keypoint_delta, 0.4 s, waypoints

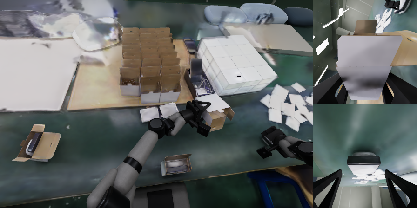R 663 633 178, 46 84 29, -53 -1 85, 88. L 273 507 276, 92 4 40, 11 93 -35, 51. Camera 694, 8 87 49, 100 -10 0

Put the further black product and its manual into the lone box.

R508529506483503520514504473 L500500500499496502501504498
